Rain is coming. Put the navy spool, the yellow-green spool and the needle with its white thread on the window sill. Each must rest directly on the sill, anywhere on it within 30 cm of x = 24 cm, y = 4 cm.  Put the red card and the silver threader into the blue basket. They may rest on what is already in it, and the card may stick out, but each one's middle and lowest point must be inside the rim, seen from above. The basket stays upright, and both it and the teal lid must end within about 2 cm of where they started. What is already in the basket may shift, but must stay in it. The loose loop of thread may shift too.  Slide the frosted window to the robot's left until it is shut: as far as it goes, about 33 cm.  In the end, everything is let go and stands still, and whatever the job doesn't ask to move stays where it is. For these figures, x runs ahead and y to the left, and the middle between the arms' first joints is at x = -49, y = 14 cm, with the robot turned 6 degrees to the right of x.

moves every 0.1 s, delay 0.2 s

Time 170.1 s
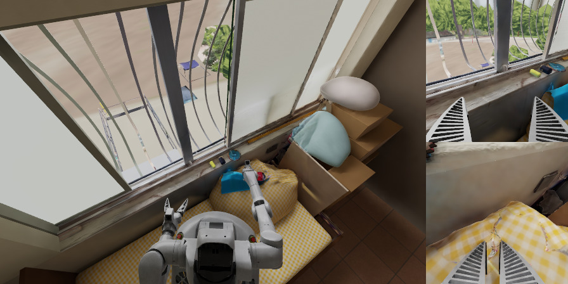C551 R577853459520578559598481491023e556759331 L438787364502538592600499498119e432731202

R500495505
R500495505
R501495504
R500495505
R501497504
R501498502
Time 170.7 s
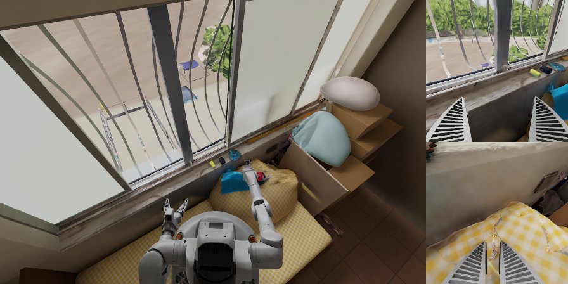C551 R577853460520578559598481491023e556759331 L438787364502538592600499498119e432731202

hold
hold
R501502498
R501502499
hold
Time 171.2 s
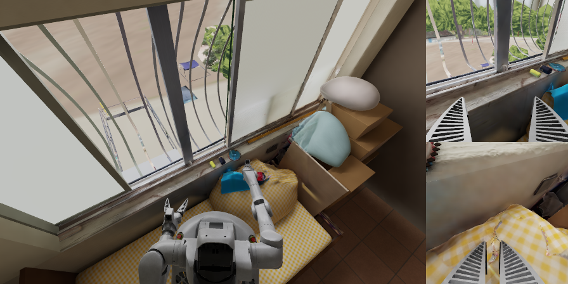C551 R577852461520577560598482491023e556758331 L438787364502538592600499498119e432731202

hold
R499498501
R499498501
hold
R501501499
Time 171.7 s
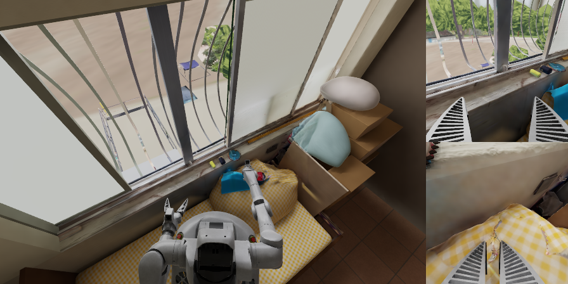C551 R577852461520577560598481491023e556758331 L438787364502538592600499498119e432731202

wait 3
R500504499500499500495
R501508499499499499495
R501509501499499499495
R499504504500499500495
R498500505501499500495
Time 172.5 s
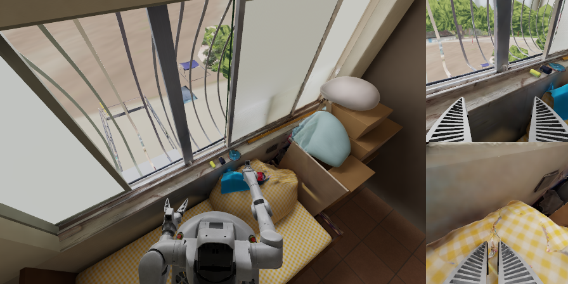C551 R578855460521578559598480492017e556758332 L438787364502538592600499498119e432731202

R498500504501499500495
R498500504
R498500504
R498500504
R497501504
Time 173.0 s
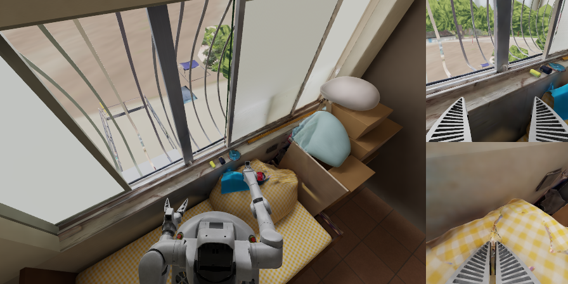C551 R578857460520578559598480493007e555756333 L438787364502538592600499498119e432731202

R497501503
R497502502
R497503502
R498502501
R498502500
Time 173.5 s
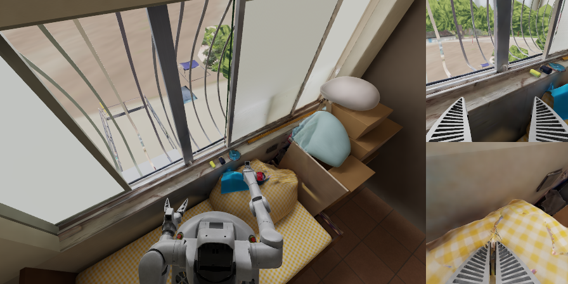C551 R578858461520578560598480493007e553754335 L438787364502538592600499498119e432731202

R497501499
R498502499
R498502499
R498501499
R498501499
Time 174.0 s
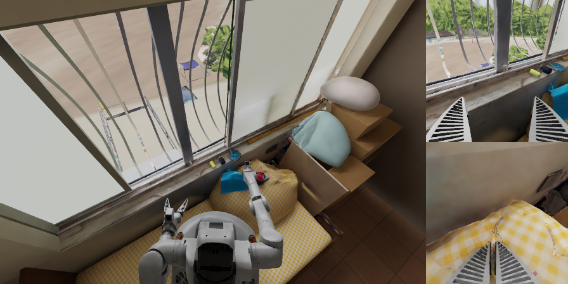C551 R578858462520578560598480493007e553753336 L438787364502538592600499498119e432731202

R499502499
R499502499
hold
hold
hold
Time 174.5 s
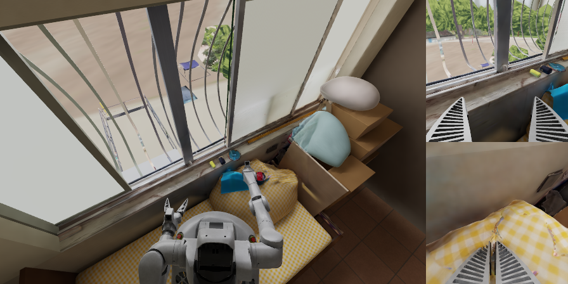C551 R578858462520577560598480493007e553753336 L438787364502538592600499498119e432731202

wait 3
R499502499
R499503499501500500500
R499503499
R499503499
R500502497498500501500
R501502495497500501500
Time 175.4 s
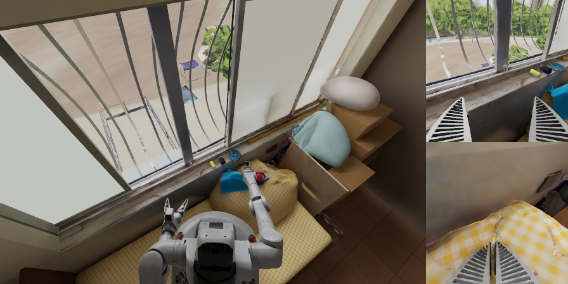C551 R578858462520577560598480493007e553753336 L438787364502538592600499498119e432731202

R502502493496499501500
R502502492495499501500
R503502491495499500500
R504501491495500500500
R504502493496500500500
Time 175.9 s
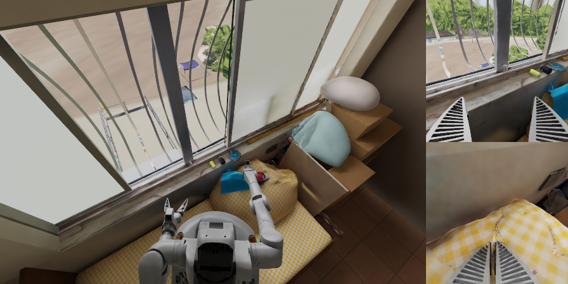C551 R578858461518579558598481495007e553752337 L438787364502538592600499498119e432731202

R504502495
R503502496
R503502496
R503502497
R502502497
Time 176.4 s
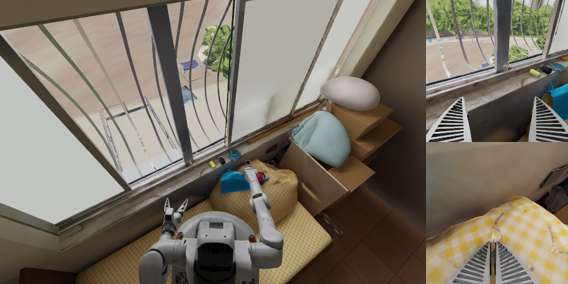C551 R578858460518581555598482496007e553751338 L438787364502538592600499498119e432731202

R502502498
R502502498
R502502498
R501501498
R501501498
R502501498
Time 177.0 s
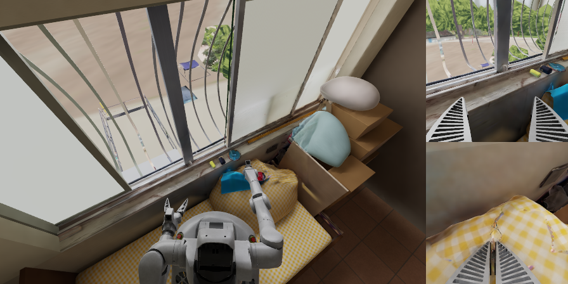C551 R578858459518582555598481496007e553750338 L438787364502538592600499498119e432731202

R501502498
R501502498
R501501499
R501501499
hold
hold
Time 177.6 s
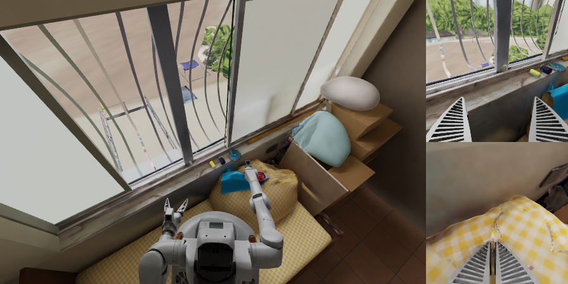C551 R578858459518582555598481496007e554751338 L438787364502538592600499498119e432731202

hold
R502501496499501500500
R503501494498501500500
R503501493497501500500
R503501494497501500500
R503501492496500500500
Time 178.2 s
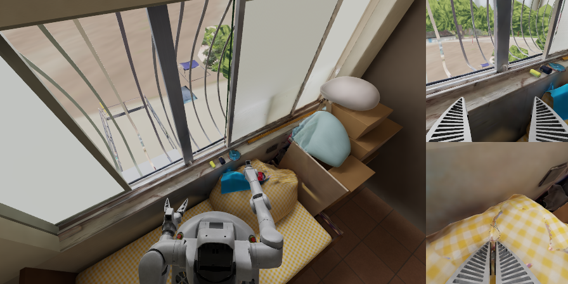C551 R579858459518582554598481496007e554751338 L438787364502538592600499498119e432731202

R503501491495500500500
R503501493497500500500
R502501495
R502502497
R501502498e499497502
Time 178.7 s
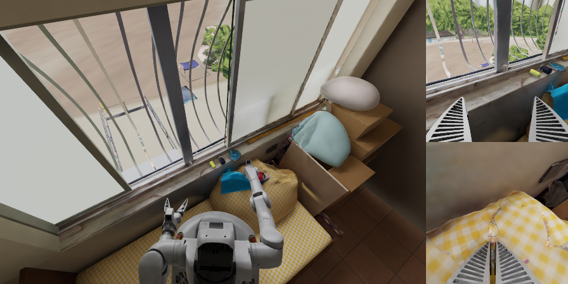C551 R579857457518584551598481497007e554749339 L438787364502538592600499498119e432731202

R501502498
R501502498
R501501498
R501501498
R501501498
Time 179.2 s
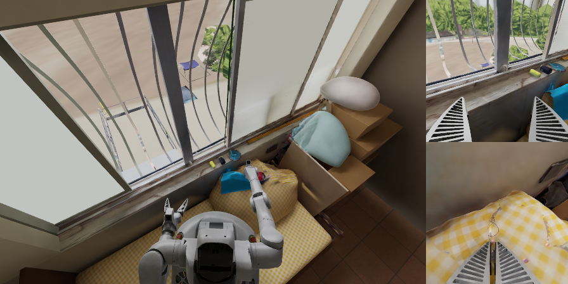C551 R579857457518584551598481497007e554749339 L438787364502538592600499498119e432731202

R501501498
R501501498
R501502498
R501502498
R501501498
R501498499498500500500
R500495499
R500496499499500500524e501498502
R500497501500500500524
R498498503501500501513
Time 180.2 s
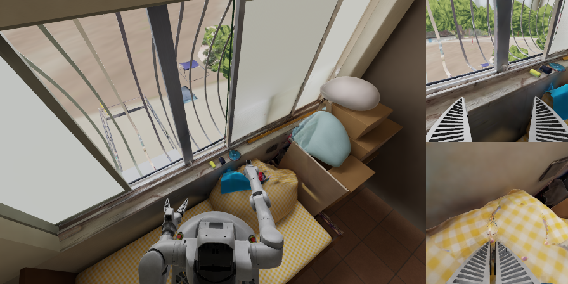C551 R580857456518585549598481497012e553747340 L438787364502538592600499498119e432731202

R499498503
R500498502
R499498502
R499499502
R499499502
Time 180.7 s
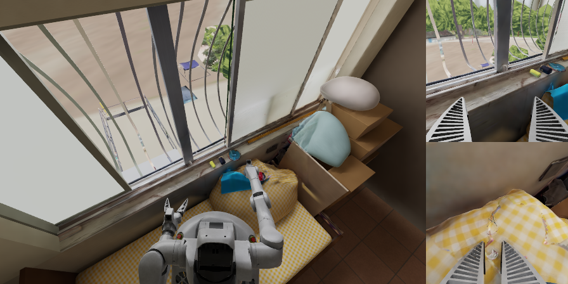C551 R580857455518585549598481497029e554748340 L438787364502538592600499498119e432731202

R499498502
R499498502
R499498502
R499498502
R499498502
R500499502
R500499501
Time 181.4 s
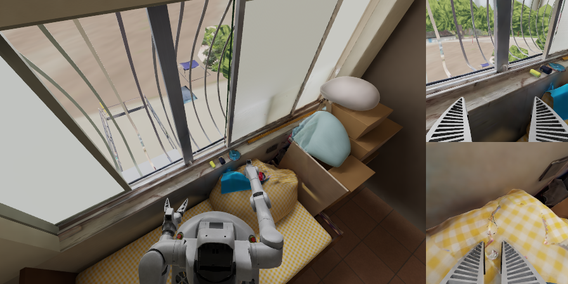C551 R580857456518585549598481497029e554748340 L438787364502538592600499498119e432731202

hold
hold
hold
hold
R500501496498496500500
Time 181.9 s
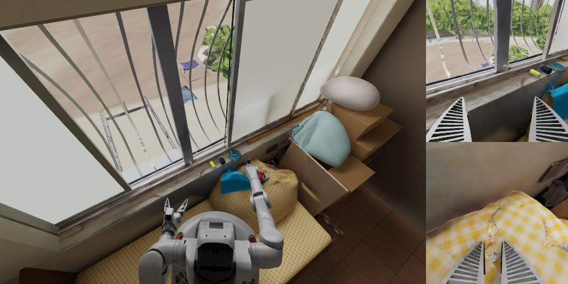C551 R580856456518585549598482497029e554748340 L438787364502538592600499498119e432731202

R500500494497493500500
R501500493497492500500
R501501494498494500500
R502501496
R501501498
R499503499
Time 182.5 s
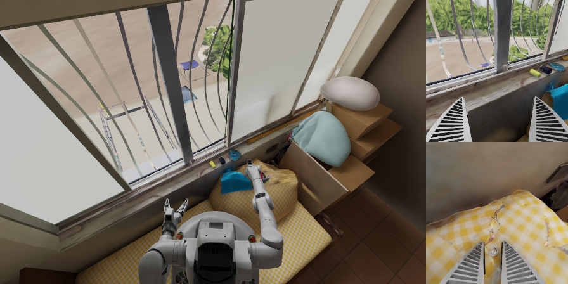C551 R580856454512587548598483506029e558750338 L438787364502538592600499498119e432731202

R499504499
R498504500
R499505500
R499504499
R500500500
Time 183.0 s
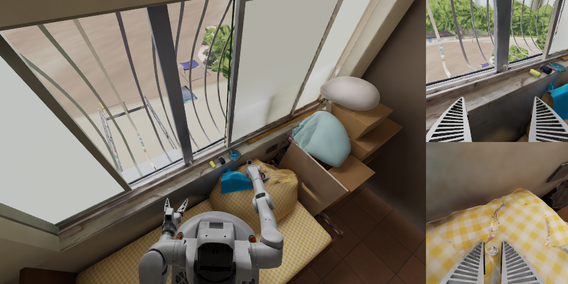C551 R580856454512587548598483506030e558750338 L438787364502538592600499498119e432731202

R500500500
hold
hold
hold
hold
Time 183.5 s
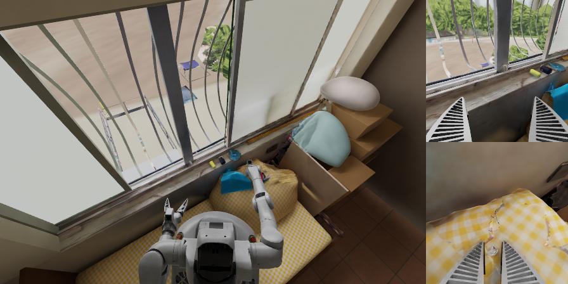C551 R580857454512587548598483506030e557750339 L438787364502538592600499498119e432731202

R499500500500500500495
R499500500500500500495
R498500500500500500495
R497500500
R496501500
R496503500
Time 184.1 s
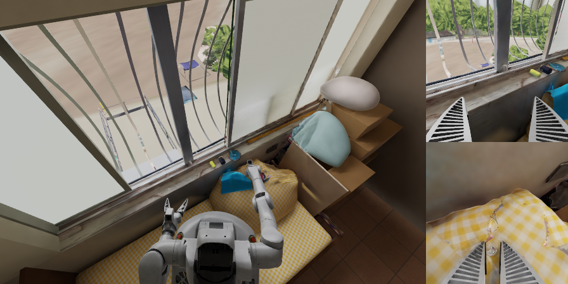C551 R580856454513587548598482506024e557750339 L438787364502538592600499498119e432731202

R497502500
R497502500
R497502499
R497502499
R497502499
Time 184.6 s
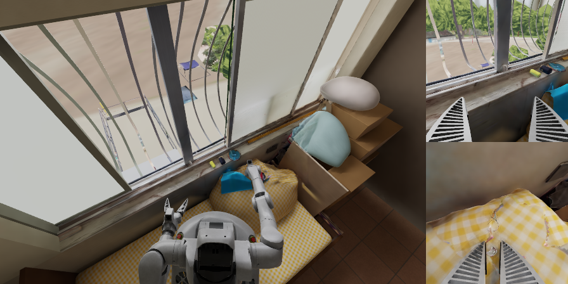C551 R580857454513587548598482506024e557749339 L438787364502538592600499498119e432731202

R497502499
R497502499
R497502499
R497502499
R497502499
R497502499
R497502499
R497502499
R497502499500499500495
R497501499500499500495
R496502499500500501495
R497502499500500501495
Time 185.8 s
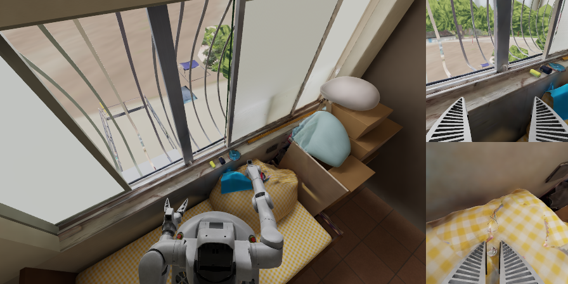C551 R580857454513587548598482506021e557749339 L438787364502538592600499498119e432731202

R499501499500500500495
R499501499500500500495
R500501499500500500495
R500501499500500500495
R500501499500500500495
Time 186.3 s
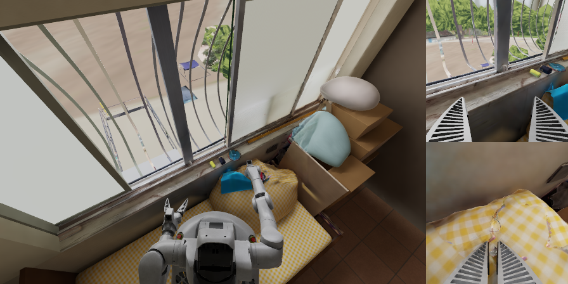C551 R579857454512587548598482506015e557750339 L438787364502538592600499498119e432731202

R501501499500500500495
R502500499499500500495
hold
hold
hold
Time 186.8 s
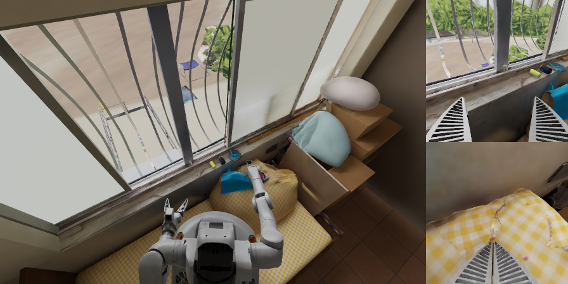C551 R579857454512587548598483506000e557750339 L438787364502538592600499498119e432731202

hold
R500496501
R499493501
R500494502
R502497502
R502498502501500500534
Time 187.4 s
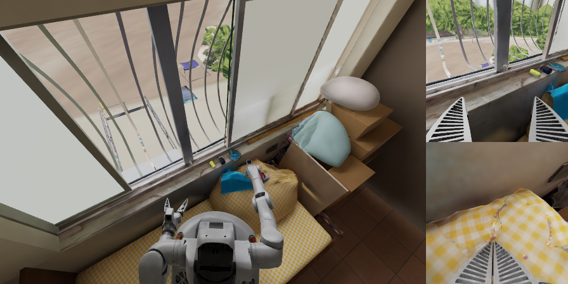C551 R578856454512587547598483507000e557750339 L438787364502538592600499498119e432731202

R501498502501500500534
R501498502501500500521
R501497503
R501498502
R501499502
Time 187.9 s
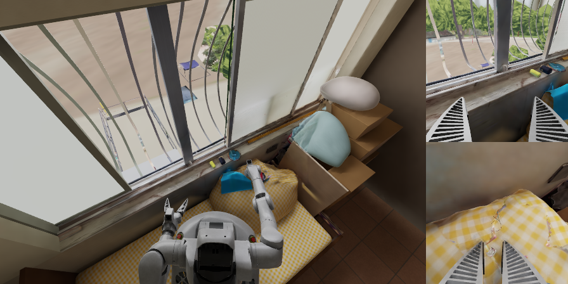C551 R579856454512587547598483507032e558751338 L438787364502538592600499498119e432731202

R501499502
R500498502
R499498502
hold
hold
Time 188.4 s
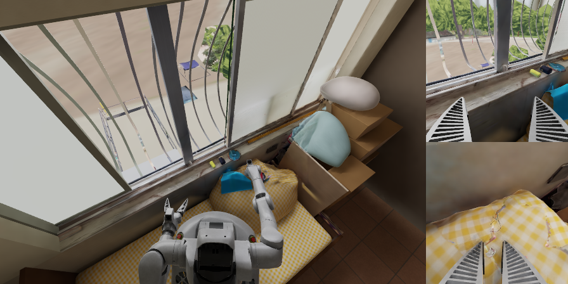C551 R579856454512587548598483507032e558751338 L438787364502538592600499498119e432731202

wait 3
R498501498498496500495
R496501497496492500495
R498498498497494500495
R500498499499498500495
R500499500500500500495
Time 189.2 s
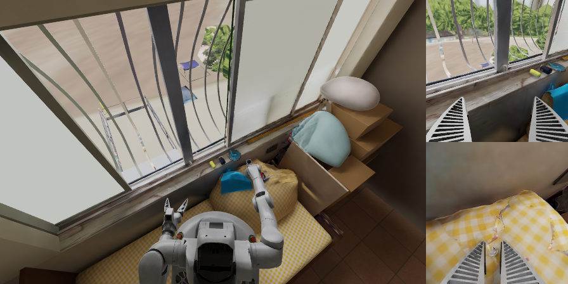C551 R578856454509588546598483513027e558749339 L438787364502538592600499498119e432731202

R499501499499500500495
R499501499499500500495
R498498502500499500495
R499500502501499500495
R501502501500500500495
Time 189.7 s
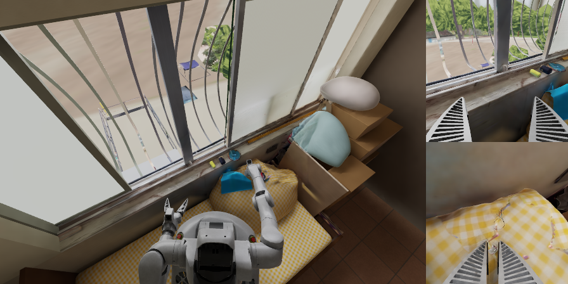C551 R578856453508589545598484514017e558748340 L438787364502538592600499498119e432731202

R501506498500500500495
R500502501500500499495e497498502
R500504499
R504500501
R503501500
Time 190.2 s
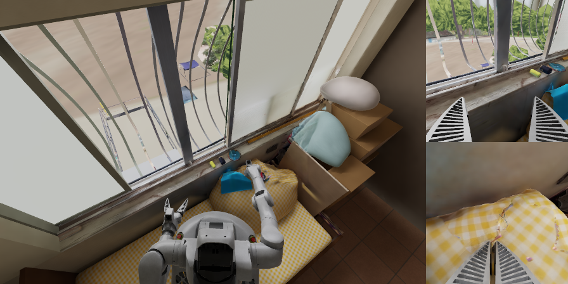C551 R577857453508589546598484515005e557748340 L438787364502538592600499498119e432731202

R502501499
hold
R502501499
R502503497
hold
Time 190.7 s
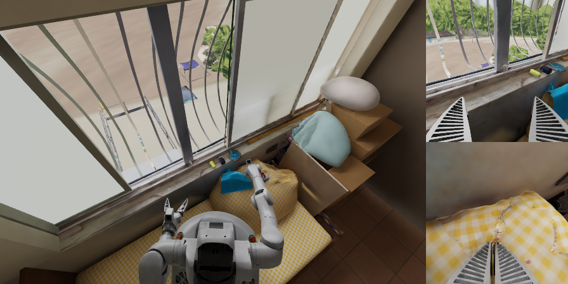C551 R577857454508588546598483514004e557746341 L438787364502538592600499498119e432731202

Re501503498
Re501504498
hold
hold
hold
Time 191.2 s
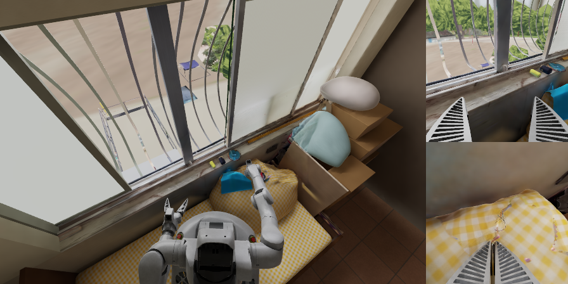C551 R578857454509589546597483514004e557746341 L438787364502538592600499498119e432731202

R501500501502503501500e510513491
R502501503505505500500e512519486
R504504499503503499500
R500507494
R500499497499502500500
R500494499
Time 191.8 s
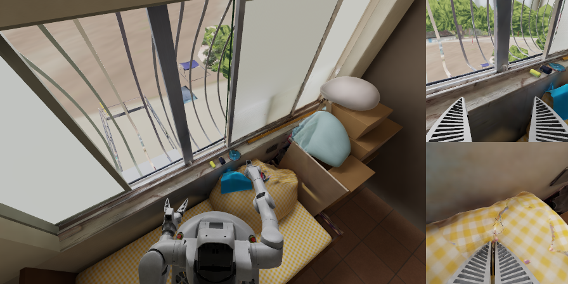C551 R578857455511586549598482509004e559751338 L438787364502538592600499498119e432731202

R497496502501505500500
R498499505503507500500
R495502504503505501500
R496502505503504501506
R497503506503505500506
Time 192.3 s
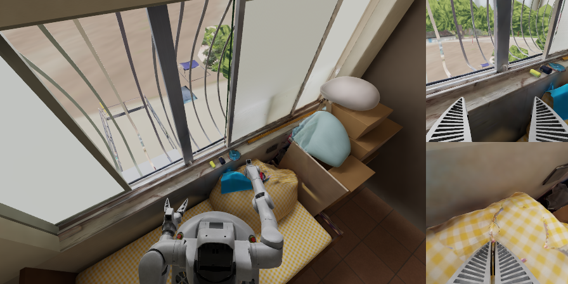C551 R579855456516585550598481502004e558751338 L438787364502538592600499498119e432731202

R496502506504505500500
R496498509504505500500e490496502
R497501504502503500500e493496502
R498497505
R498497504
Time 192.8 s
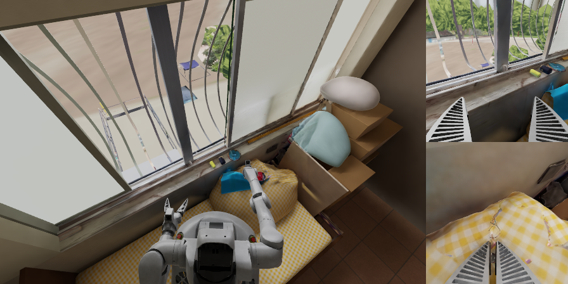C551 R578857457520583552598480493009e554750338 L438787364502538592600499498119e432731202

R498496504
R498497504
R498497503
R499498502e501502499
hold
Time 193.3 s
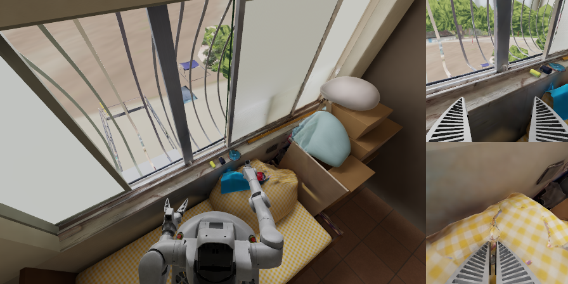C551 R578857458521583552598480493009e553749339 L438787364502538592600499498119e432731202

R502501498
hold
R500502498
R500503498
hold
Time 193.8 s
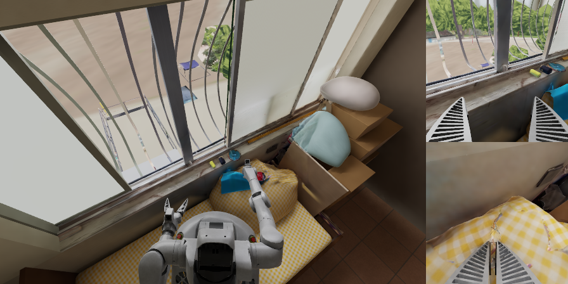C551 R578856459520582553598480493009e553749339 L438787364502538592600499498119e432731202

R498497503
R499497503
hold
R501502497
hold
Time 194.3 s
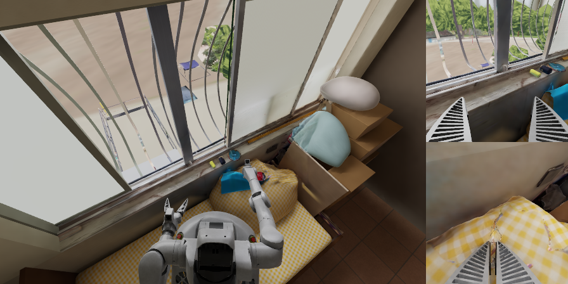C551 R578856459520582553598480493009e553749339 L438787364502538592600499498119e432731202

R501501499
R501502498
R499498502
R499497503
hold
